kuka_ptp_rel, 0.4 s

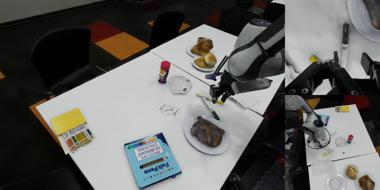R joints 5 16 -15 -146 10 161 3, 437 -90 83, -1 0 -100, 38 92 0, 45. Camera 237 518 618, 54 -45 -71, -58 -81 7

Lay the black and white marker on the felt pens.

PTP_REL {A1 -3.49, A2 6.54, A3 3.87, A4 2.72, A5 1.18, A6 4.16, A7 -2.12}
GRIP(37.7)
